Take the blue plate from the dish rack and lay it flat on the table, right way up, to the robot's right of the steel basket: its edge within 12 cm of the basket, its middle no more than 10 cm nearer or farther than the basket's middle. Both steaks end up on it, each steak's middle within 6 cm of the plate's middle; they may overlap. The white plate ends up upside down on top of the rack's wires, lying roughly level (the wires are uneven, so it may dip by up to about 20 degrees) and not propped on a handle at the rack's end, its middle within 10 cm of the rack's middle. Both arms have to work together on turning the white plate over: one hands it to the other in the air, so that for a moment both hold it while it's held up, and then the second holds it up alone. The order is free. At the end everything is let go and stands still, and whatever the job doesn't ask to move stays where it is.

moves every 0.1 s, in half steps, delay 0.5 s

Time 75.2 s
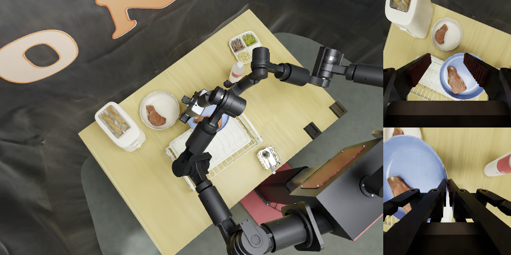C578 R536829355472596508572516568004e633774358 L493799332469594514550503586071e494769266

L452590544502510492500e493548471
L431614544501510494500e495556465
L413632536500510496500e496562459
L398642522500512500500e496564454
L390646504498514503500e496562450
L391640486496512507500e498554451
L401624476495510509500e500546456
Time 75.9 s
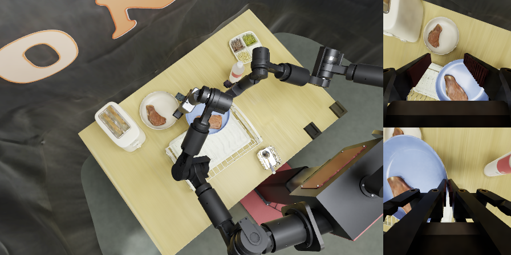C578 R536829355472596508572516568004e633774358 L483816342475595519558499581071e493777261

L423598473496510507500e501534466
L455560479497506505500e501522478
L482526487e500508491
L497506498
hold
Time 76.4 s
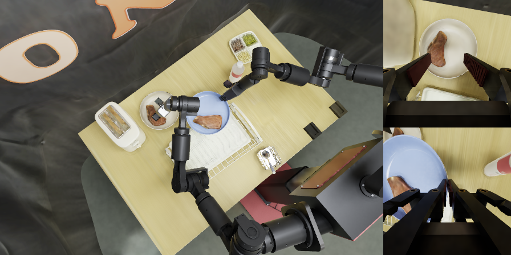C578 R536829355472596508572516568004e633774358 L457850344474594521569503572071e492789251

hold
hold
L498512499500500500505
L496524500500500500505
L495528502
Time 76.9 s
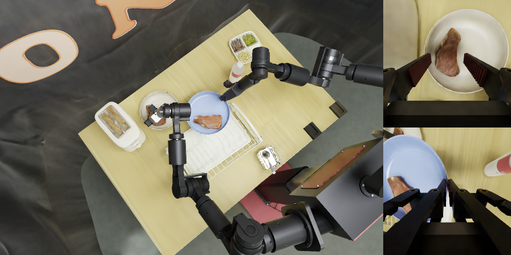C578 R536829355472596508572516568004e633774358 L451858341473594520571506571071e492794247

L496530500
L496530500
L496530500498502499500
L495530502
L497522501
L500510500500500500460
L500502500500500500460
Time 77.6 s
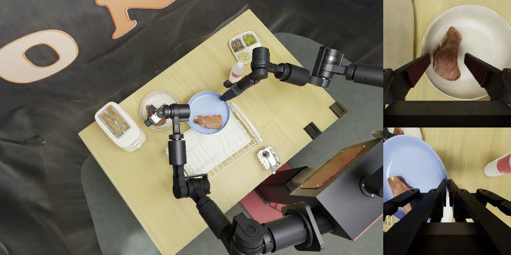C578 R536829355472596508572516568004e633774358 L450864341473594520571505570073e493795247

L500502500500500500460
L501502498500500500460
L500500500500500500460
L501502498500500500460
L501482498
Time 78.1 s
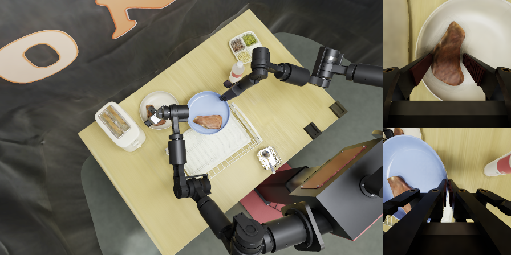C578 R536829355472596508572516568004e633774358 L449868342473594520571506570066e493795247

L503460499
L513430501500512500490
L520406505500520500490
L527398506501524498490
L531398506503528499490
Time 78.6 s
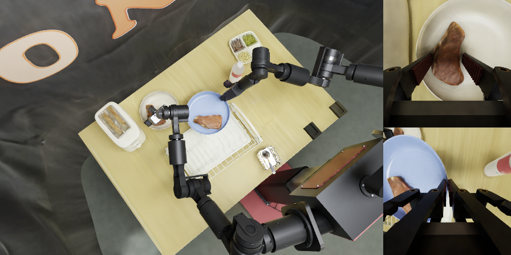C578 R536829355472596508572516568004e633774358 L449867342473594520571506570065e493795247

L532398504502528501490
L532398504502528501490
L534396505503528499490
L534398505501528498490
L533398507500530500490
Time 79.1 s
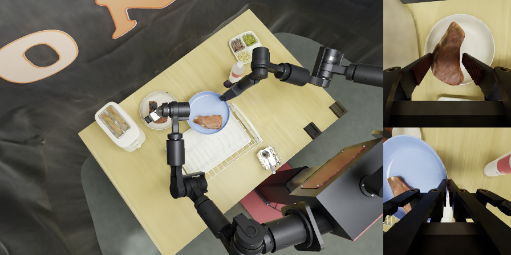C578 R536829355472596508572516568004e633774358 L454849342477595523582506558065e490790247

L533396507502530501490
L527416506502522501490
L519438504500516500490
L511468501500508500490
L503488502
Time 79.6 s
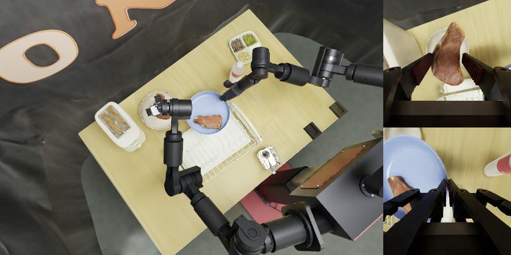C578 R536829355472596508572516568004e633774358 L464821343485595529595506531065e485781251

hold
hold
L502500501500502500490e500500500
L508504502498508499490e502500501
L517508503496516500490e504500505
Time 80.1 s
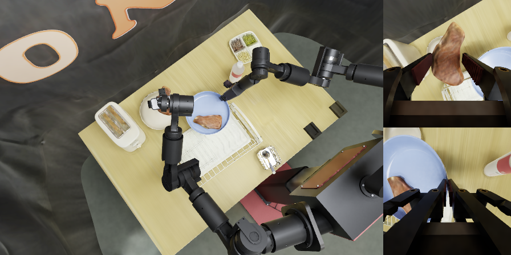C578 R536829355472596508572516568004e633774358 L469807344488594531598506518065e484773255

L528510504496526500490e507500508
L535512506496534500490e508500509
L543514509494540499490e511498513
L548516509493544501490e513496517
L555516508494548499490e515496518
L560516508495552497490e515498518
L562516508495556497490e517496519
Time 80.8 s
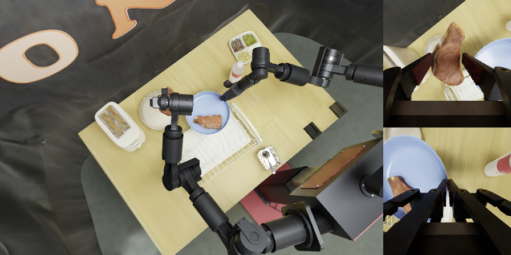C578 R536829355472596508572516568004e633774358 L473809344494595530600507500065e485773257

L565516507497558498490e519496520
L566514505498558496490e519496520
L567512503500556496490e517496519
L564510504501554494490e518496517
L561508502501554494490e518494517
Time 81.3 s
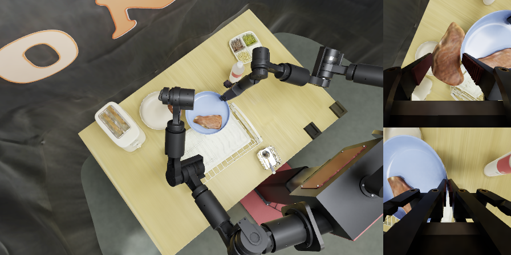C578 R536829355472596508572516568004e633774358 L487814346507597524588505453065e488773260

L559506501503550495490e518494517
L556504499505546496490e515496513
L548504500503542495490e514496512
L541502500503536495490e514496512
L533500498503528495490e509498508
